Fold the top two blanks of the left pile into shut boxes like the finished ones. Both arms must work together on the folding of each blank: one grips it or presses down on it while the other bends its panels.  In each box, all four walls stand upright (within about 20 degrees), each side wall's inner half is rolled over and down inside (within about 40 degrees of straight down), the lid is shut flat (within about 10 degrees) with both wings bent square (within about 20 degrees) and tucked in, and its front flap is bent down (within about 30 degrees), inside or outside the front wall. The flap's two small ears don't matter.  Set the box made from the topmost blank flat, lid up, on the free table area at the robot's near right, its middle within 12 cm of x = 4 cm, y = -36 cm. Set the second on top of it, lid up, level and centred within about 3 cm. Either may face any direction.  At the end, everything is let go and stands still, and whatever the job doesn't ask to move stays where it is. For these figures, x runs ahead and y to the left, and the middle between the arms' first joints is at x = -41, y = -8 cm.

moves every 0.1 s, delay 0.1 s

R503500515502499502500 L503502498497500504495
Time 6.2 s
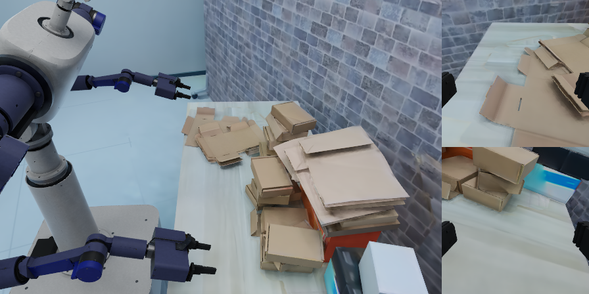C538 R495693370594534507518473405082e345678342 L465684583593535508508501400083e313670570

R508498531504498504500 L506505497495500509495
R512498551508497507487 L511505495491501514487
R515498566510496509487 L515507493488501518489
R516496571510496510485 L517506493488501518485
R517496570510496510489 L517506493488501518488
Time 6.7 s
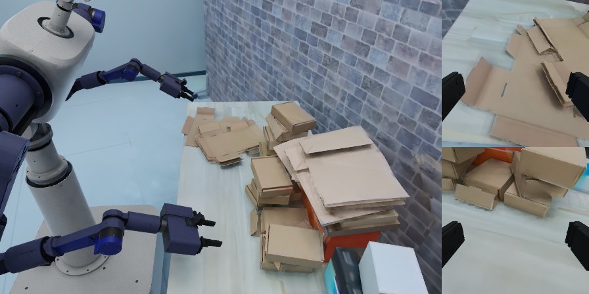C538 R500695399586547519526492404066e357684358 L470689578579561497510482402064e332679581

R517496570511495509486 L517505493488501519484
R516496570511495509490 L517505494487501519488
R516497570510496510487 L517504494487501518485
R516496570510496510489 L515505493488501518488
R516495570511496509486 L516505494487501518484
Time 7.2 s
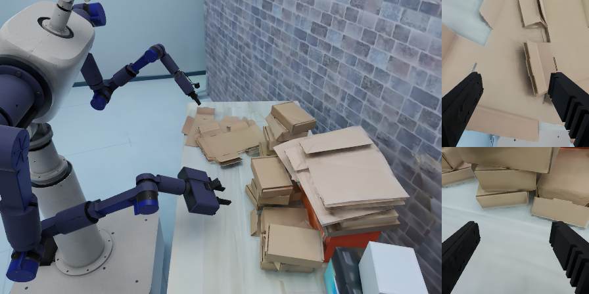C538 R506696433574557535533514407047e374687384 L476693572554581478517464408043e366686589

R516496570511496509489 L516505494487501519488
R516496571510495510486 L515505493487501519484
R516495570510495510490 L514505494487501518488
R516496570511496510487 L513508493491501513491
R515498570511496510489 L512511492495500508494
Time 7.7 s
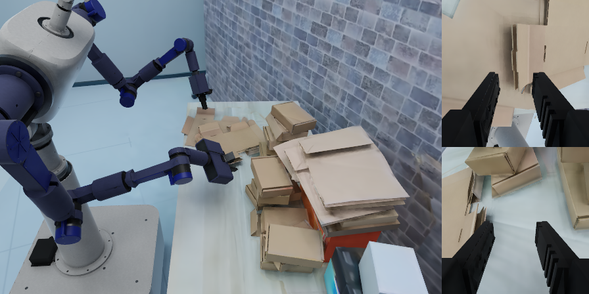C538 R514697476556562554534543416023e392680408 L485698568523587456531450419020e394683590

R508508551507497505493 L509516492497500504500
R501518531 L507519492
R498518518 L504516494
R498513511e504502494 L502512496
R500505504e506503493 L501506499
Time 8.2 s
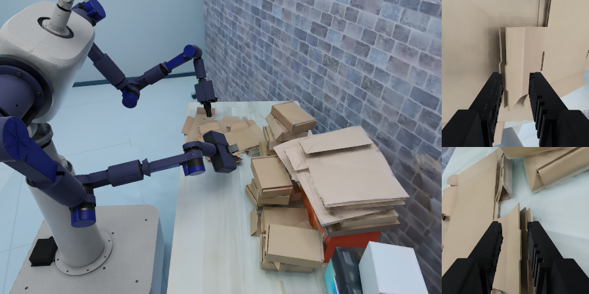C538 R515705493552561560533551420017e397675415 L488706562519586453533449421018e397682587

R503499500 L500501502
R503497499 L500500503
R502497499 L500500503
R502497500 L500500502
R503496500
R502498500
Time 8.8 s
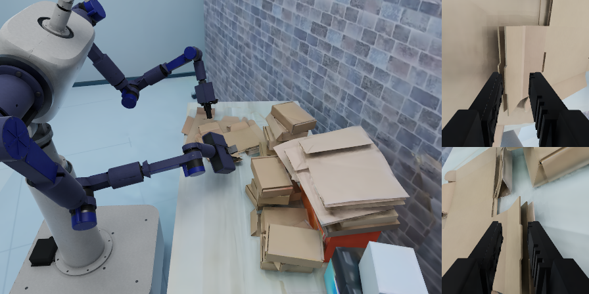C538 R515706493552561560533550420017e398676414 L488706562519586453533449421017e396683587

hold
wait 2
R500504502 L502508498
R499509504500500501500 L503516495
R498511506 L502516493
R498512507 L502514493
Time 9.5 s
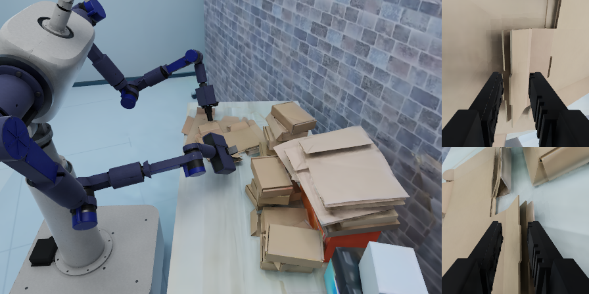C538 R515709495552561560533550420017e398676414 L489711561519586453533449421017e396683586

R498506506 L502506494
R498499504e502501496 L501499495
R498494504e502501496 L502494495
R498492504 L503491495
R498493506500500500495 L503492494500500499495
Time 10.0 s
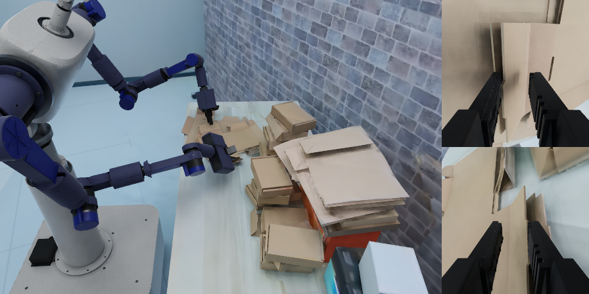C538 R513709497552562559533550420017e399676414 L489712558519586453533449421017e396683584

R498494507500500500495 L503493493500500499495
R499500503500500500493 L501499497500500500492
R500506499500500500494e503504492 L500506501500500500493
R501504499500500500491e504504491 L500505501500500500491
R501501499500500500494 L500501500500500500494
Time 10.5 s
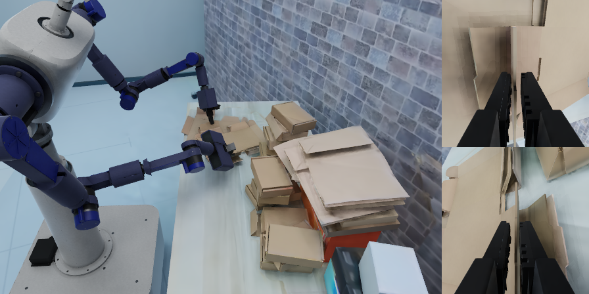C538 R513709498552562560533550420001e399675414 L490711557520586453533449420002e398683583

R500491500499500499500 L500491500502500501500
R500483500497500498500 L500482499503500502500
R500480501497500498500 L501478498503500501500
R500479502497500499500 L501478499504500501500
R500480502496500499500e508497501 L501479499504500501500
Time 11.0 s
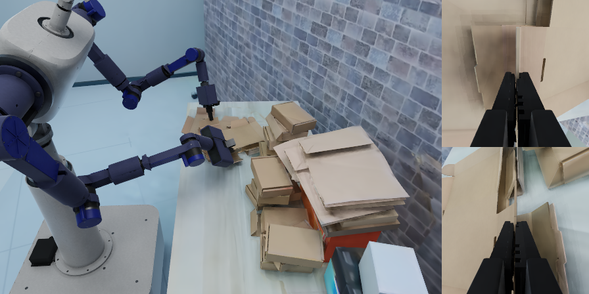C538 R513702499553564557534545418001e400674415 L490703557517589458535454418001e401682583

R501480502496500498500e510498498 L501479498503500501500
R501489500 L501488498
R500497500 L501496500
hold
hold
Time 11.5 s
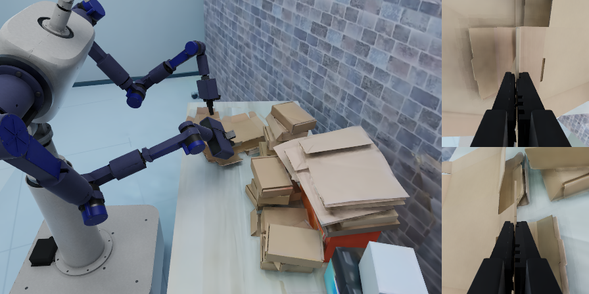C538 R513696499554564555535542416001e399674416 L490698556516590460535457417001e405680583

hold
R491500500 L493499500501501500500
R482500501498501499500 L486498501
R464499502495503498500 L472498502502503501500
R448497503494505498500 L459498503503505501500
R440498503493505498500e453503499 L453499502503506501500
R438498502492505498500e456502495 L452499501503506501500
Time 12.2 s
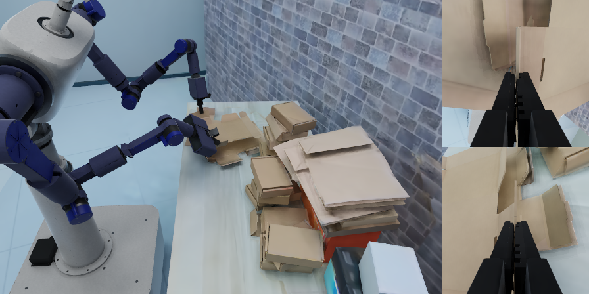C538 R492694500560567545530533411001e383675416 L474696557513592463530461413001e398682584

R445499486490507497500 L462499484504507502500e481503510
R452501470489509497500 L472500468505509502500e493499507
R470502457489509497500 L490502456505510501500
R486503450490508498500 L506503447504509501500
R492504448490508499500e488507481 L511502444504509500500
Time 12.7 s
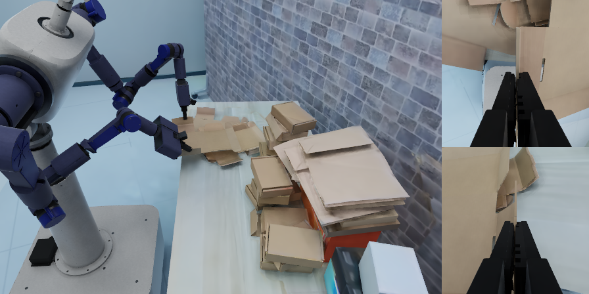C538 R471695483568570521517513402001e363676411 L463697539505595470517469406001e396683581

R493504448490509499500e489506482 L512502444504509500500e530491479
R493504448490509499500 L512502443504509500500e531489478
R493505448491508499500 L511502444504509500500
R493505449491508500500 L511502443504509500500
R493504449490509500500 L511501442504509500500
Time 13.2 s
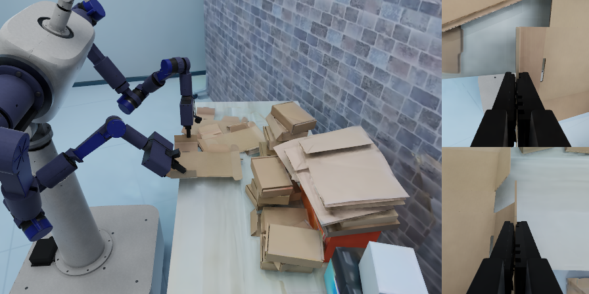C538 R468697454571571497501495400001e357678402 L469699508500597477501477403001e410678567

R494507453490509500500 L511504445504509499500
R494511457491508501500 L510508449504509499500
R496517469495504501500 L505515465502505500500
R499523481 L501521480
R499521490 L499520491
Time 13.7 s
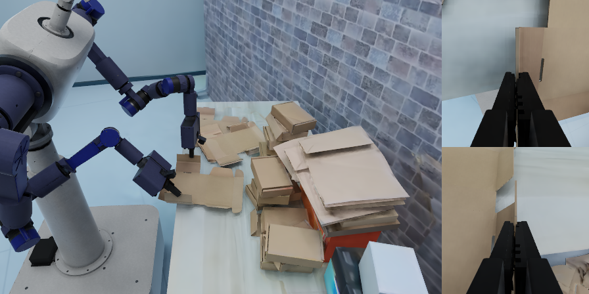C538 R466704435569570481490483402001e353679396 L473705486498598482490482402001e418672553

R499515496e494500494 L499515497
R500507498e495499499 L499508499
R500502500
hold
hold
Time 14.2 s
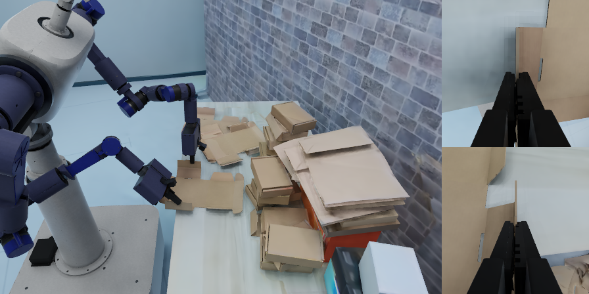C538 R466708433569570480490482402001e351679393 L473709486499598483491483402001e417673553

hold
hold
hold
hold
hold
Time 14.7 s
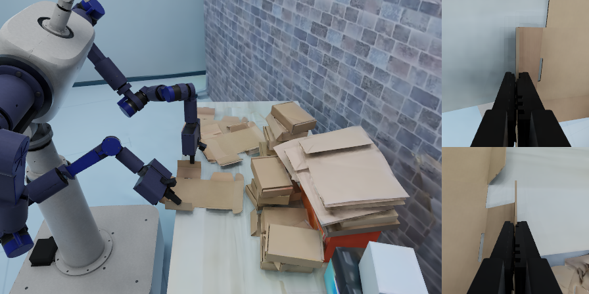C538 R466708433569570480490482402001e351679393 L473709486499598483490482402001e417673553

hold
hold
hold
hold
R501501507505500499518
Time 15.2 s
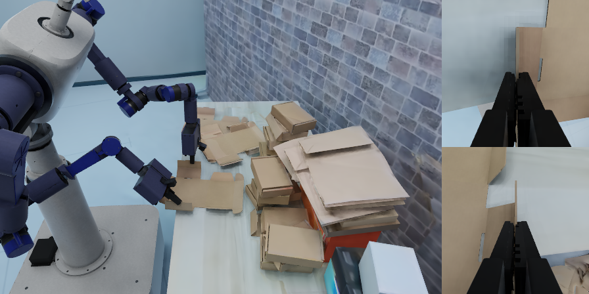C538 R466708433569570480490482402001e351679393 L473709485499598482490482402001e417673553

R502503514510500499518
R502505514504500500519
R501507513497500500510
R500508510502500500500
R501507506508500499500
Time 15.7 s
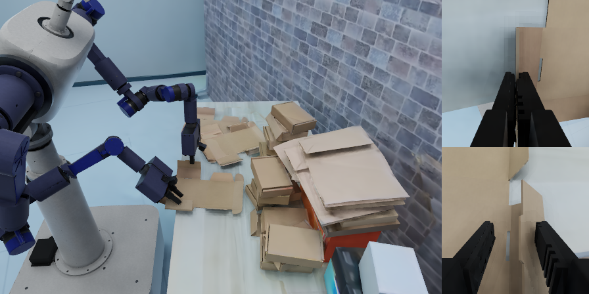C538 R466711441569571487491491401028e351679393 L473709485499598482490482402001e417673553

R501508502507500499500
R500509500506500499500
R499497495509500499500
R499486489511500499500
R499491480511500499500
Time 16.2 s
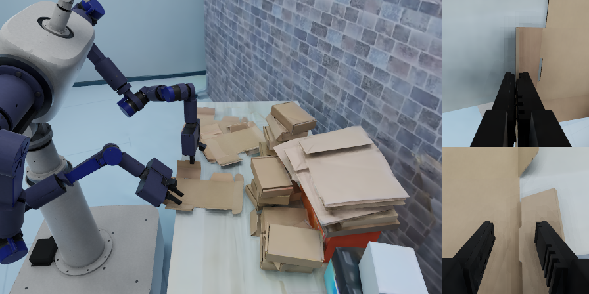C538 R466711440571571499490509401028e350680386 L473709485499598482490482402001e417673553

R497499474510500499500
R498509484505500499500
R499516496
R500516499
R500514499
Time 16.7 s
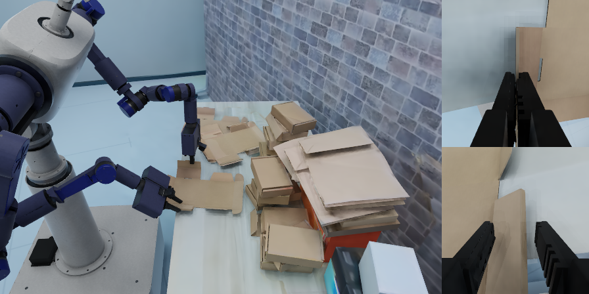C538 R466715433572569506491517402028e347681376 L473709485499598482490482402001e417673553

R501508507500500500510
R502503515500500500510
R502495516e498497521
R502489515e498496521
R501498510497500500481
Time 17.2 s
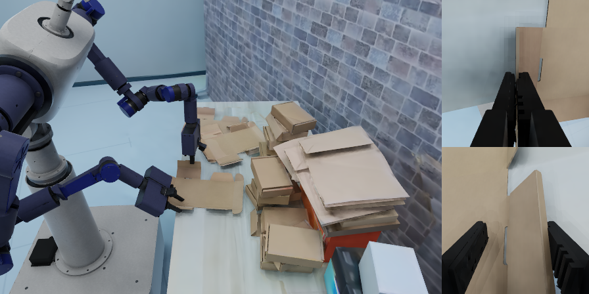C538 R467715439572569505490518402038e347681381 L473709485499598482490482402001e417673553

R500507505492500501481
R500507500495500501473
R500503496499500500479
R500502496499500500493
R500501499500500500495
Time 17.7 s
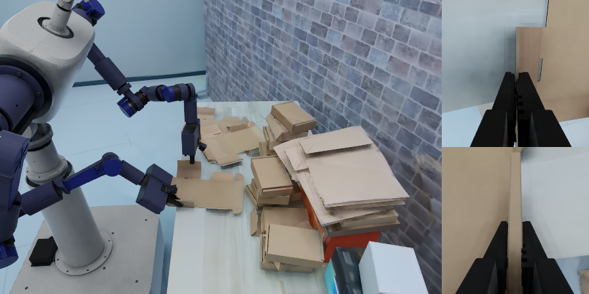C538 R466718440571570501490511401006e347680385 L473709485499598482490482402001e417673553

R500497500500500500515
R500494500500500500516
R500479499500500500514
R500465498500500500506
R523478495503499506506
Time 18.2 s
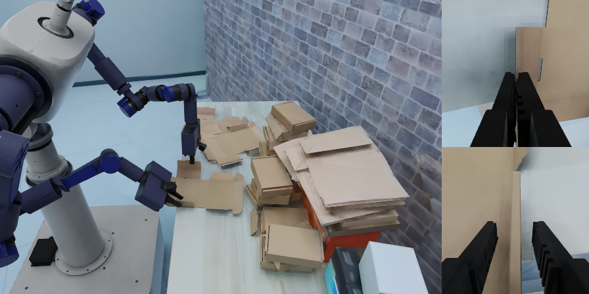C538 R466710439571571501490510401026e353680389 L473709485499598482490482402001e417673553

R546495491504498513500
R555497489505499515505e566507535
R554496490506499515500e569501536
R550503491505499514500
R549510491504499512500
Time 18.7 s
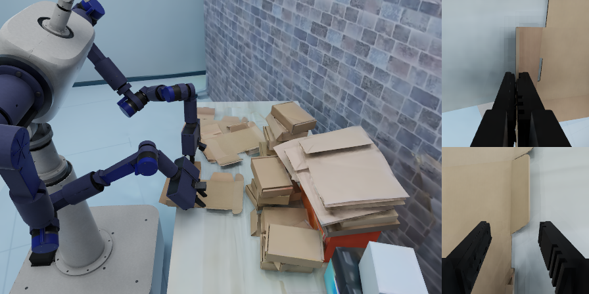C538 R492710434549587510491516402033e377683401 L473709485499598482490482402001e417673553

R529520494502500506500
R511528498
R502519504
R501504508
R500496508498500500493
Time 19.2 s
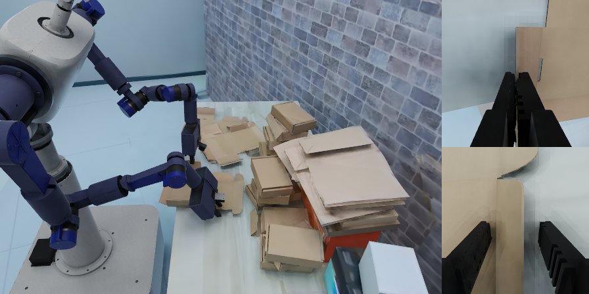C538 R500719434543589511491517402033e389682403 L473709485499598482490482402001e417673553

R500493507497500501493
R501495506492500501485
R501497505487500501487
R501498505486500501480
R501500504485500501484
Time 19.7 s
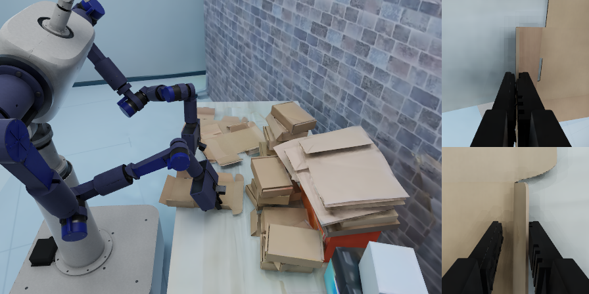C538 R500717437542591495490499400004e393679408 L473709485499598482490482402001e417673553

R501500502491500501500
hold
R500499500501500500520
R500499501502500500520
R500486500505500499510
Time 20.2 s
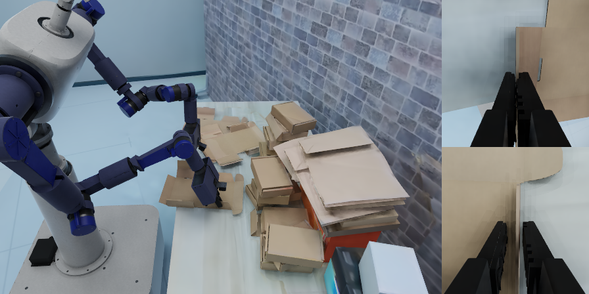C538 R501717439541590489491492401015e396678410 L473709485499598482490482402001e417673553

R500472499509500499500
R500483500506500500500
R500496500
hold
hold
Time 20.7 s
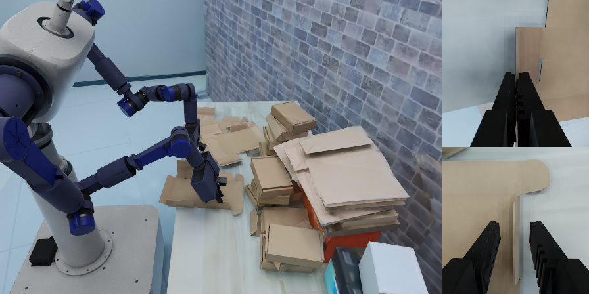C538 R501709438542591496490500400020e392678409 L473709485499598482490482402001e417673553

hold
R488498501500500496500
R475498502499500492500
R457498504499500488489
R444496505498500485489
R439497505498499484492
R440497505498499483495
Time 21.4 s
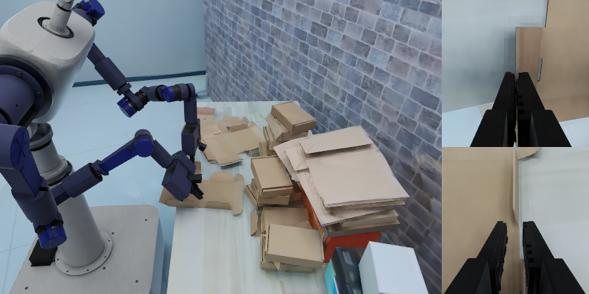C538 R481707440560580494490500401008e371681401 L473709485499598482490482402001e417673553

R440502510498499490494
R441506516499498497500
R444509518e456484493
R445512519e460482496
R460532513
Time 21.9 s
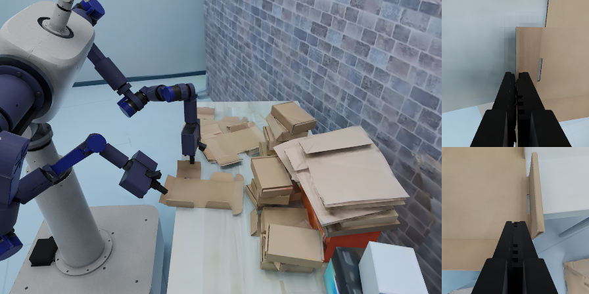C538 R449709447570571493490500400000e343677388 L473709485499598482490482402001e417673553

R477550507
R498530500
R514505498
R517494498
R514490498
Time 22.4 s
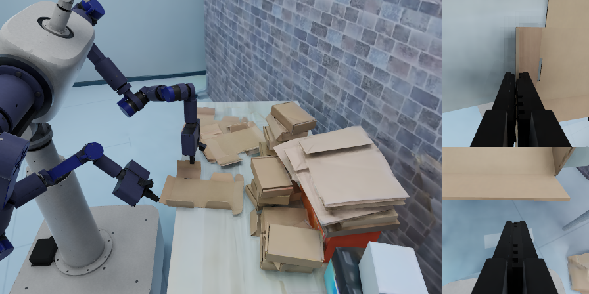C538 R445722450570571494491500400000e341676386 L473709485499598482490482402001e417673553

R512489499
R512488499
R513491499
R514494499
R508497499
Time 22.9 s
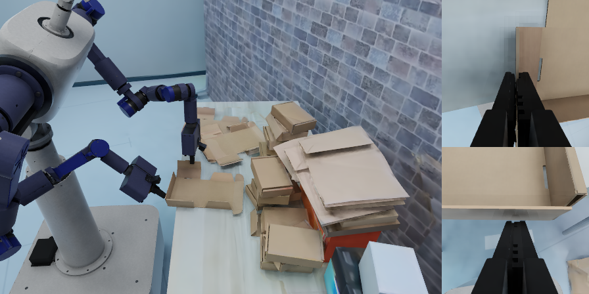C538 R452717449570571494491500400000e343677388 L473709485499598482490482402001e417673553

R502499499
R495484495500501500514
R489468491500500500514
R512478480508500499517
R537493469514500499510e511511473
